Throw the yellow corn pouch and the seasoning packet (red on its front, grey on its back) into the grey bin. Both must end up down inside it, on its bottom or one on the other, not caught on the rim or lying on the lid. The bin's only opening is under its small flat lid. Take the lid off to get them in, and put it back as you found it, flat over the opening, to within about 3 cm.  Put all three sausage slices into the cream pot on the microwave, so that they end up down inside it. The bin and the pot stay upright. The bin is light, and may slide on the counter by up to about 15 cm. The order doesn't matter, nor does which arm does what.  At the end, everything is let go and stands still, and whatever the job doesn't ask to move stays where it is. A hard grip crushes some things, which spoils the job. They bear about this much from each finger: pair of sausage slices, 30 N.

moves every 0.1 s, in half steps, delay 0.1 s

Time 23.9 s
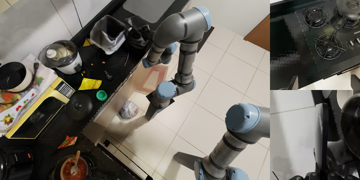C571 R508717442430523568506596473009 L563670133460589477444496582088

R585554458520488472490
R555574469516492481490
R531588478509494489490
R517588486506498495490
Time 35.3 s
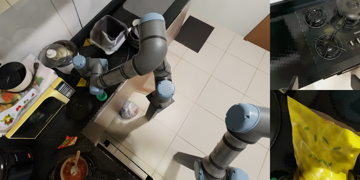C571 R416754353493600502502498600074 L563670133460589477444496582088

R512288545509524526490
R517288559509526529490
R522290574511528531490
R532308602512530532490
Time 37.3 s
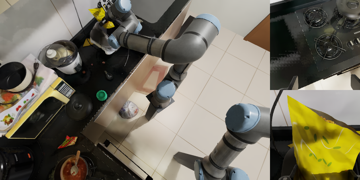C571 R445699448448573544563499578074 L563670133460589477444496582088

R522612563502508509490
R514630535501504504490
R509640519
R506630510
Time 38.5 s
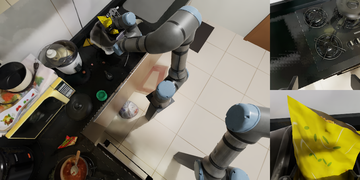C571 R448726456447571546566500575074 L563670133460589477444496582088

hold
hold
hold
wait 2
R500498500500500500514
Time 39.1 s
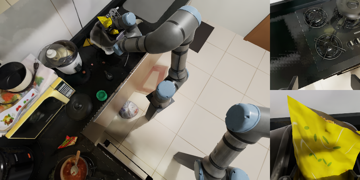C571 R448726456447571546566500575074 L563670133460589477444496582088

R500498500500500500513
R500498500500500500513
R500498500500500500513
R500498500500500500512
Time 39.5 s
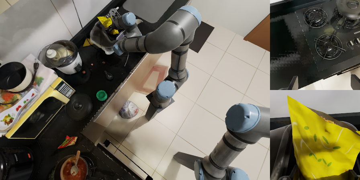C571 R448727456447571546566500575088 L563670133460589477444496582088

hold
hold
hold
hold
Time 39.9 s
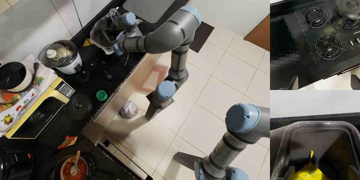C571 R448726456447571546566500575087 L563670133460589477444496582088

hold
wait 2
R508482493
R515462487
R530426471
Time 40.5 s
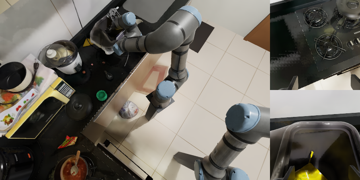C571 R448726456447571546566500575087 L563670133460589477444496582088

R544396456
R533388416500490500460
R519388381500480500460
R485420341500466500460
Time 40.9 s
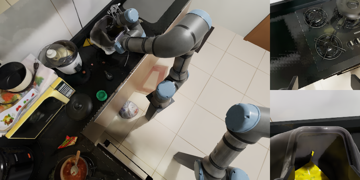C571 R452715451446571546565500576087 L563670133460589477444496582088

R458452314500456500490
R434488301500450500463
R417516297500448500478
R402546304500452500489
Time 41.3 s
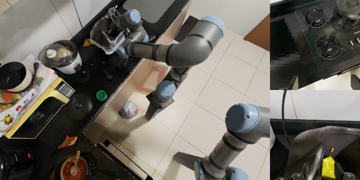C571 R447707428438571535550500587047 L563670133460589477444496582088

R392570313500456500489
R383596331500462500500
R379618345500468500500
R377636363500474500500
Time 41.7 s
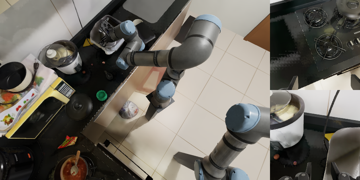C571 R435714408433570525535500594036 L563670133460589477444496582088

R375648373500480500500
R374656382500482500500
R372660386500484500500
R379656393499484498500
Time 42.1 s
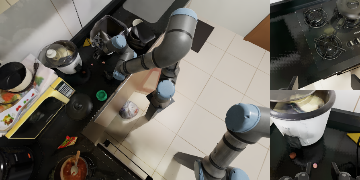C571 R420731393431570518526500597036 L563670133460589477444496582088

R384650399500486497500
R403626415500488500500
R419606430500490500500
R445572452500494500500
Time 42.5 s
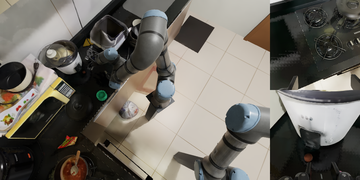C571 R405750380430570513519500598036 L563670133460589477444496582088

R465546469
R481526482
R491514489
R496508495
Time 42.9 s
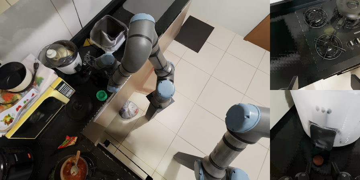C571 R401755377430570512518500598036 L563670133460589477444496582088

R499506498
R500502500
hold
hold
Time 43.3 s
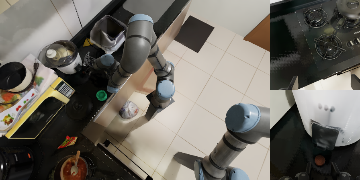C571 R400756376430570512518500598036 L563670133460589477444496582088

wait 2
R490512504
R477526504
R463542509
R453556509
R457554508
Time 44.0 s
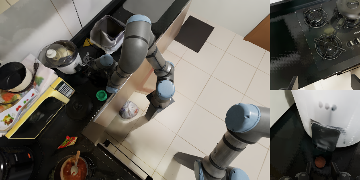C571 R397759377430570512518500598036 L563670133460589477444496582088

R464548507
R471540506
R477534504
R484526503
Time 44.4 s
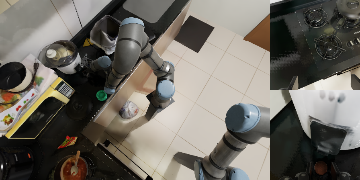C571 R393764378430570512518500598036 L563670133460589477444496582088

R491518502
R496510501500500500464
R498506501500500500464
R498504501500500500464
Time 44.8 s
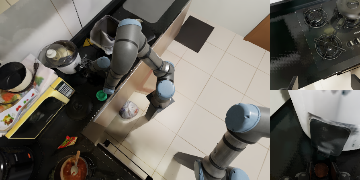C571 R392766378430570512518500598036 L563670133460589477444496582088

hold
R500502500500500500478
R500502500500500500478
R500502500500500500478
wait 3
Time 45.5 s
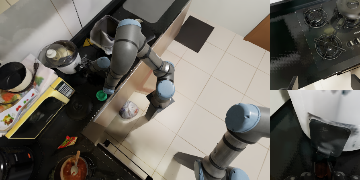C571 R392766378430570513518500598022 L563670133460589477444496582088

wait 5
R511480498
R520460496
R530416495
R534376494
R536334493
R537306491
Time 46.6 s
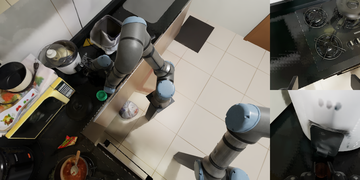C571 R395759378430571512518500598022 L563670133460589477444496582088

R536286490
R536274490
R523270480500498500490
R509268471500498497490
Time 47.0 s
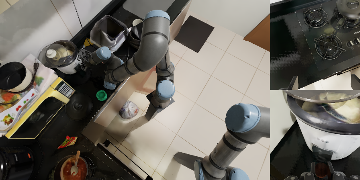C571 R399735377430571512518500598022 L563670133460589477444496582088

R478280447500496494490
R452292426499496490490
R416320400498496489490
R390344381498494486490
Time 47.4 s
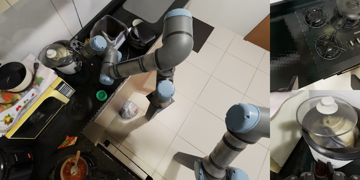C571 R396706370433573511516500599022 L563670133460589477444496582088

R369370367497494484490
R356388358498492483490
R348402354497492481490
R343408352497492481490
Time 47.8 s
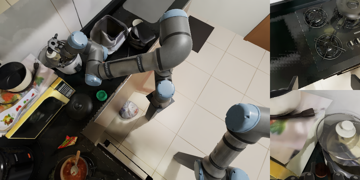C571 R382693357437577509514500599022 L563670133460589477444496582088

R335416358497492481490
R325424365498492483490
R309440393498494486490
R296456417500496487490
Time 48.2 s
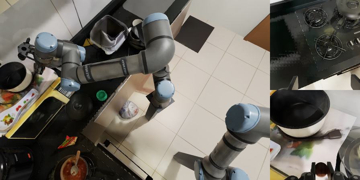C571 R363682340443582506511500599022 L563670133460589477444496582088

R286476455499496490490
R278494485500498494490
R297524504
R317546518
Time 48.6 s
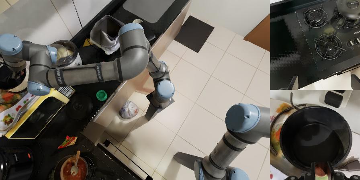C571 R334679333447585505509500600022 L563670133460589477444496582088

R363580518
R397604515
R431610509
R453608506
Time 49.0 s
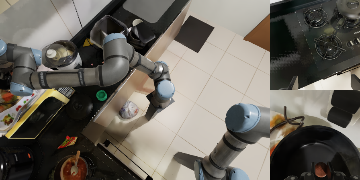C571 R318689335447585505509500600022 L563670133460589477444496582088

R471578504
R483554502
R490530501
R494516500
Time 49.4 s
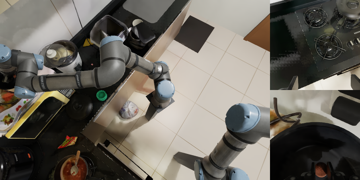C571 R315697335447585505509500600022 L563670133460589477444496582088

R497508500
R497504500
hold
hold
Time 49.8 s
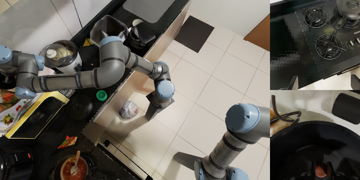C571 R314698335447585505509500600022 L563670133460589477444496582088

hold
hold
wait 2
R500498500500500500514
R500498500500500500508
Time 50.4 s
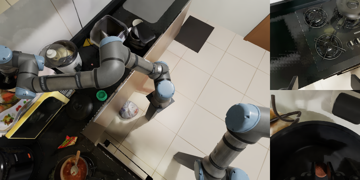C571 R314699335447585505509500600022 L563670133460589477444496582088

R501498502500500500508
R501500502500500500508
R501500502500500500505
hold
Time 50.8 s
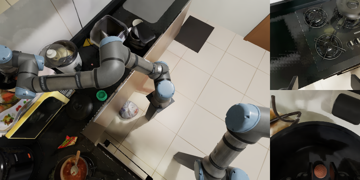C571 R314698336447585505509500600030 L563670133460589477444496582088

hold
hold
hold
hold
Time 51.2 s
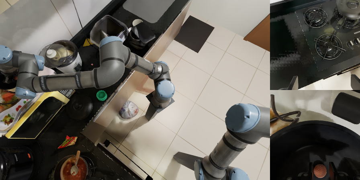C571 R314699336447585505509500600030 L563670133460589477444496582088

hold
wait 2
R506478498
R511456498
R527420495
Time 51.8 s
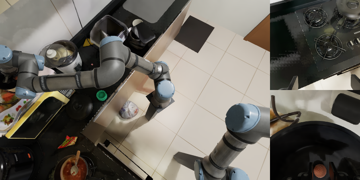C571 R315698336447585505509500600030 L563670133460589477444496582088

R540386494
R583384486
R621392478
R663420475
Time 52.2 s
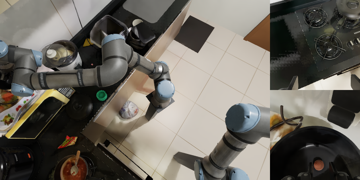C571 R319686335447585505509500600030 L563670133460589477444496582088

R695448474
R711476497
R721500520499502498500
R714524558
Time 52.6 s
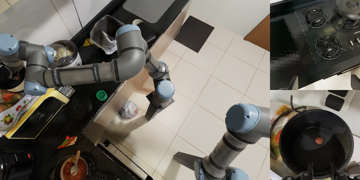C571 R344678333447585505509500600030 L563670133460589477444496582088

R703542589499504498500
R690556616500506497500
R682564634500506497500
R674568643500506497500
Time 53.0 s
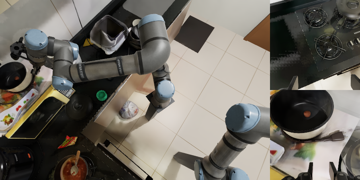C571 R365682342447585505511500599030 L563670133460589477444496582088

R671570649500506497500
R669570650500506497500
R669572650500506497500
R668574651500506497500
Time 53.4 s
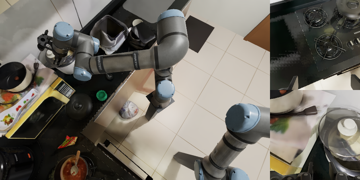C571 R386690360449585507513500599030 L563670133460589477444496582088

R666576650499506498500
R655594646499506498500
R644612640499506498500
R615646620
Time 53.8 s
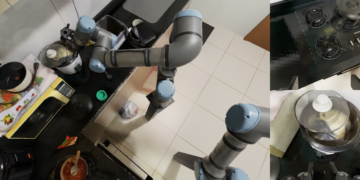C571 R408700380449586508516500599030 L563670133460589477444496582088

R588674601
R547700573
R516718549
R495718531
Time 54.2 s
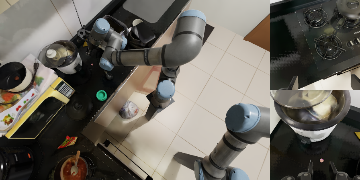C571 R416718391450586509517500599030 L563670133460589477444496582088

R482714519
R481684511
R481654506
R487608503
